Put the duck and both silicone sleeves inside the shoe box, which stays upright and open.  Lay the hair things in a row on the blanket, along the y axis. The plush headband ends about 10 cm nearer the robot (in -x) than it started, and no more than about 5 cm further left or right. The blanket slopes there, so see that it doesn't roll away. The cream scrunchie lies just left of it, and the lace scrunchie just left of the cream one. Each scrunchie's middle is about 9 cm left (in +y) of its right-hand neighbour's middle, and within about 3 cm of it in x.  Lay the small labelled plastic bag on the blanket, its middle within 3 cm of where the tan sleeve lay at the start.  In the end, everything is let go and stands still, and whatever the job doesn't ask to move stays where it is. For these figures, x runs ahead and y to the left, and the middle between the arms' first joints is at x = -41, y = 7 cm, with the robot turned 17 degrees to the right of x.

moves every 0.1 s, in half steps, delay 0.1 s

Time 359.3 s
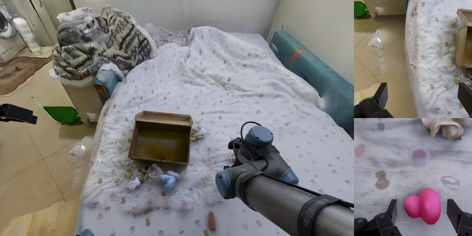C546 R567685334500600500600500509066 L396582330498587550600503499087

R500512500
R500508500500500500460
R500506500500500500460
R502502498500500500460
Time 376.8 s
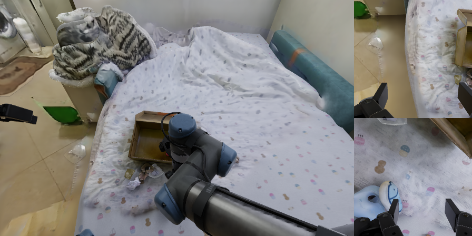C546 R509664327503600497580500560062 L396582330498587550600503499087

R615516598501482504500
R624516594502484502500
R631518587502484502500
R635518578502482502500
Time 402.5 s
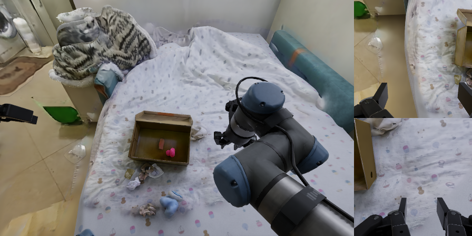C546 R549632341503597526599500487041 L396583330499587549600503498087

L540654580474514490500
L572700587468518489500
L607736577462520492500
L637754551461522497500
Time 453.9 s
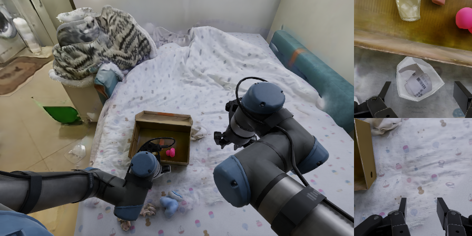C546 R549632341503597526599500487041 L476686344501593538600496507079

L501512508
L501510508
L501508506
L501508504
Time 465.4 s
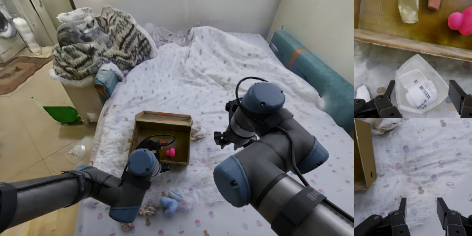C546 R549632341503597526599500487041 L477677340501593538600496507068

L500472488
L500470488
L500470488
L500470490
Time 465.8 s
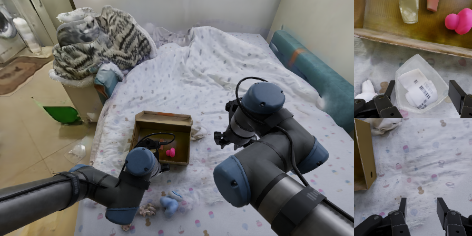C546 R549632341503597526599500487041 L476672338501593537600496507068

L500470490
L499480494
L500490498
hold
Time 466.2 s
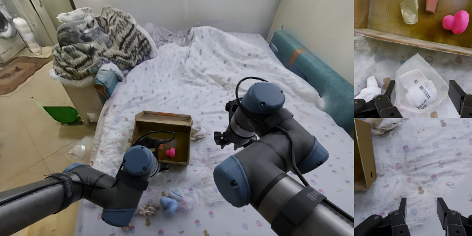C546 R549632341503597526599500487041 L476668337501593537600496507068

hold
L459512511500490500500
L371540527504470499500
L289564527506450499500
L301558512506454501500
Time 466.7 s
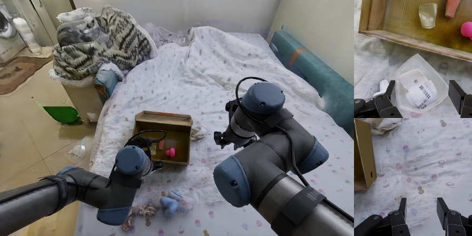C546 R549632341503597526599500487041 L463672340497592539598496518068

L392530501502474500500
L471510499500494500500
hold
hold
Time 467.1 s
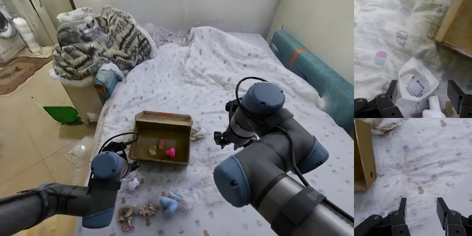C546 R549632341503597526599500487041 L444677340491591539594496533065

hold
hold
L502510500492496503510
L504518501485490507510
L504518501485490507509
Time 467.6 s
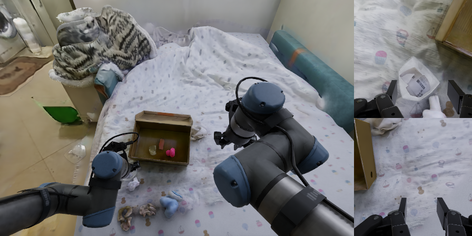C546 R549632341503597526599500487041 L444678340489592537594497534071

L502518502489492506508
L500518500489494504508
L502520502487494504508
L500518502492496503500
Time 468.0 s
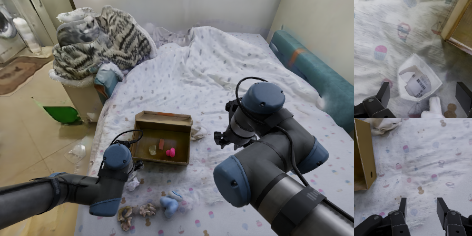C546 R549632341503597526599500487041 L445682341484595528592504539083

L501516504
L499514504
L498514502
L498510502
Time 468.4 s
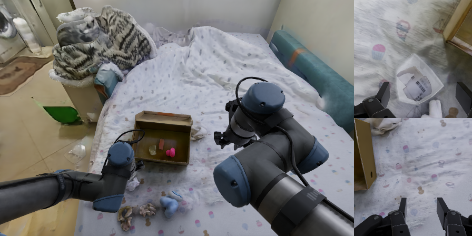C546 R549632341503597526599500487041 L445684341483595526592505540083

L498510500
L498508500
L498510500
L498510500
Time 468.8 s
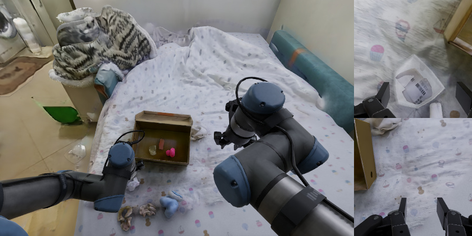C546 R549632341503597526599500487041 L445686342483595526591505540083

L498508500
L498508500
L498506500
L498508500
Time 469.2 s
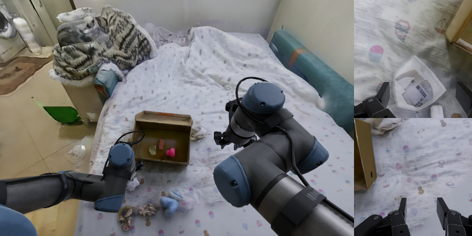C546 R549632341503597526599500487041 L444687342483595526591506540083

L498506500
L500506500
L500506500
L500506500
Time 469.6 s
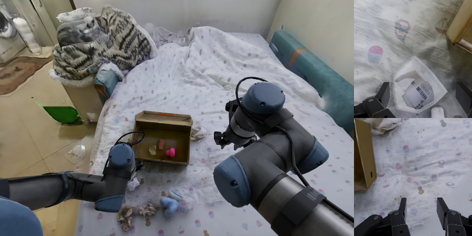C546 R549632341503597526599500487041 L444688342483595526591506540083

L498506500
L498506500
L498508500
L500506500
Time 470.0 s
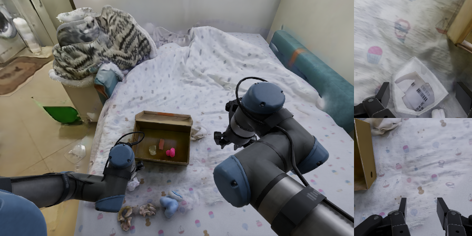C546 R549632341503597526599500487041 L444689343483595526591506540083

L500504500
hold
hold
hold
L500500500500500500480
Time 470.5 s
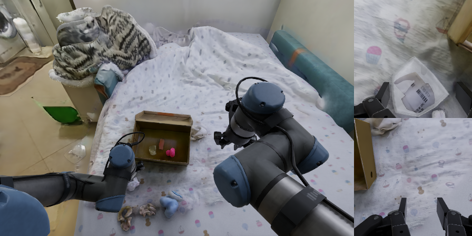C546 R549632341503597526599500487041 L444690343483595526591506540083

L500500500500500500480
L500500500500500500481
L500500498500500500495
L500500498500500500495
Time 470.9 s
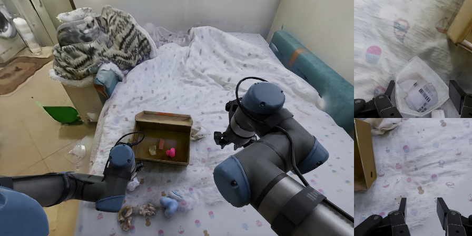C546 R549632341503597526599500487041 L444690343483595526592505540068

L500500498500500500495
hold
hold
hold
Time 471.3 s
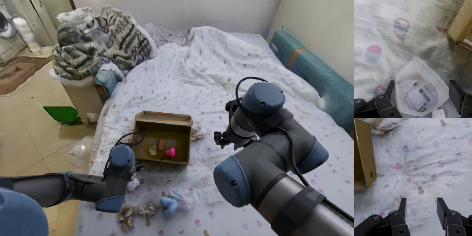C546 R549632341503597526599500487041 L444690342483595526592505540068

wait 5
L500494500
L498488500
L498482500
L499478504
L499476504
L497474505
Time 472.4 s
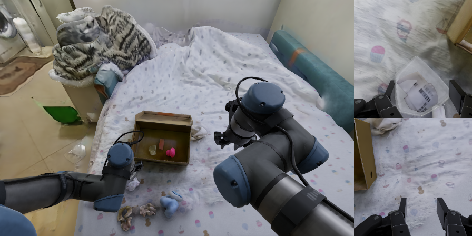C546 R549632341503597526599500487041 L444687342483595526592506540068

L496484503
L499492504
hold
hold
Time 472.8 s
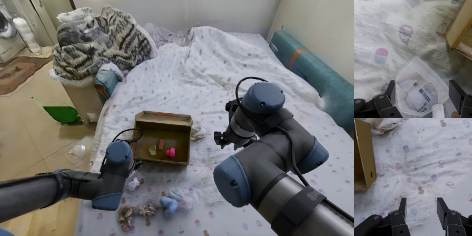C546 R549632341503597526599500487041 L443684342483595526592505540068

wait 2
L500506502
L498514502
L498518502
L496520501
L498514500
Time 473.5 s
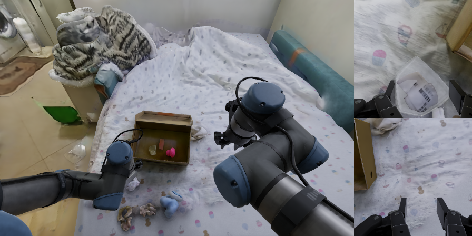C546 R549632341503597526599500487041 L443686343483595526592505540068

L498512498
L500510498
L500510498
L500508498500500500516
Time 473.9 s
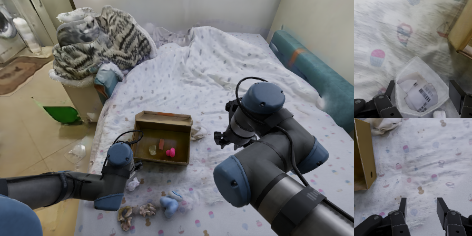C546 R549632341503597526599500487041 L443688343483595526592505540068

L500504498500500500516
L500502498500500500516
L500502498498500500505
hold
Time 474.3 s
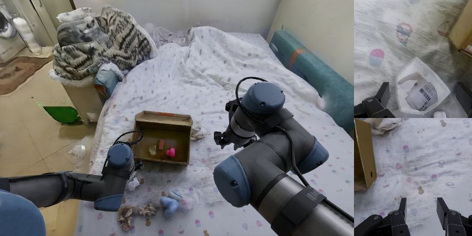C546 R549632341503597526599500487041 L443689343483595527592505540084

hold
hold
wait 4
L502488498
L505478495
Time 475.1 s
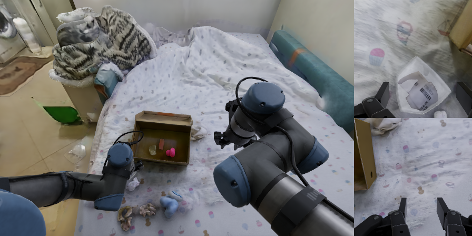C546 R549632341503597526599500487041 L443689343483595526592506540084

L505468491
L504468489
L502468487
L502470486
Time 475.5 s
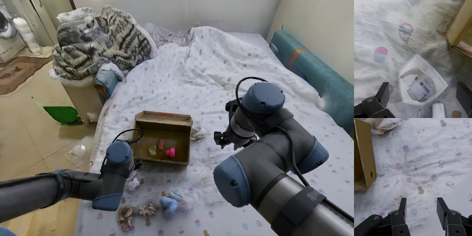C546 R549632341503597526599500487041 L443684342483595526592506540084

L499472484
L499472484
L500482488
L501492494
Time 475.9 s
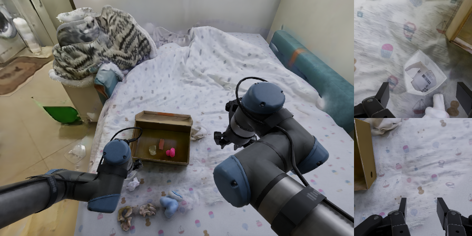C546 R549632341503597526599500487041 L443679339483595526592506540084

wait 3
L496496499
L486486500498504500500
L469472499496510499500
L455458500493516497500
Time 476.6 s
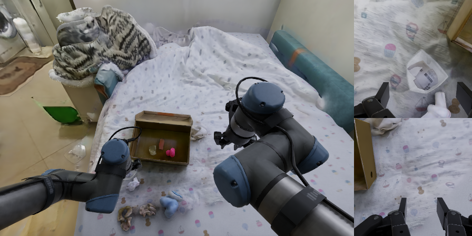C546 R549632341503597526599500487041 L442677339483595525592506539084

L443446498493520495500
L435438491493524495500
L431430486493528495500
L431426478495530495500
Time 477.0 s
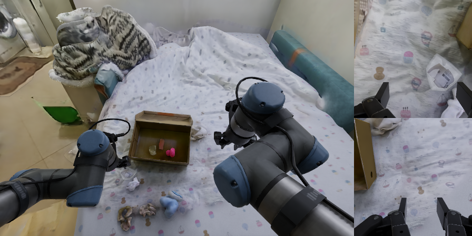C546 R549632341503597526599500487041 L432668337489597522596505526084

L432424473497530494500
L438426468501530494500
L445430465503528495500
L453438464503526495500
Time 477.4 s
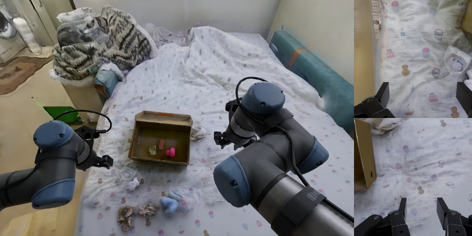C546 R549632341503597526599500487041 L420655332496597522600502507084

L464446466504524497500
L473454472504520497500
L482464479506516499500
L487478486504510499500
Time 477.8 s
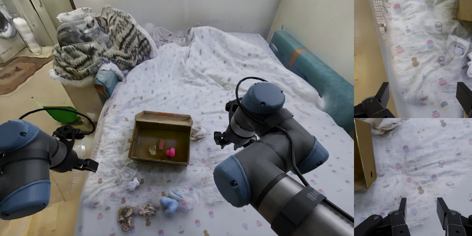C546 R549632341503597526599500487041 L414646326502597524600500493084

L495490493
hold
hold
hold
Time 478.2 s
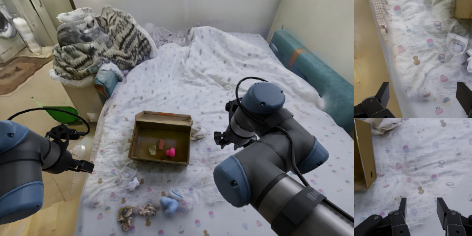C546 R549632341503597526599500487041 L413644325502597526599500490084

hold
hold
hold
hold
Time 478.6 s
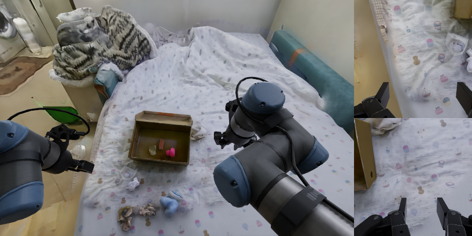C546 R549632341503597526599500487041 L413644325502597526599500490084

hold
hold
hold
hold
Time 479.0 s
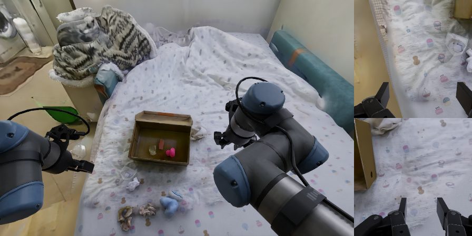C546 R549632341503597526599500487041 L413644325502597526599500490084

hold
hold
hold
hold
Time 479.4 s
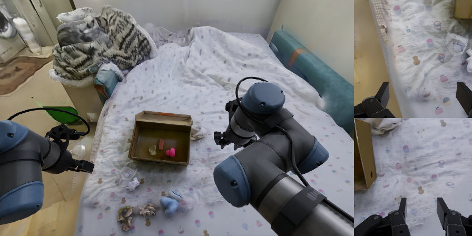C546 R549632341503597526599500487041 L413644325502597526599500490084

done
